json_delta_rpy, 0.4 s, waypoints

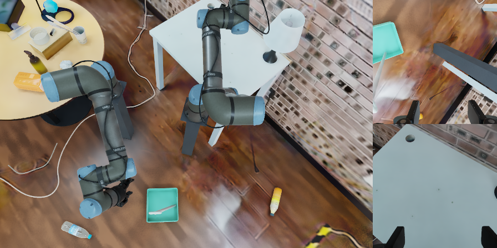R 376 -343 1201, 49 -1 -87, 0 -100 1, 88. L -546 -59 906, 50 -23 -83, 86 9 50, 61. Camera -715 -295 2200, 40 4 -92, 24 -97 6

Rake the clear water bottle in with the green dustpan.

{"left": {"position": {"x": -79.3, "y": -94.6, "z": -70.2}, "rotation": {"roll": 8.2, "pitch": 15.9, "yaw": 2.6}, "grip": 0.63}}
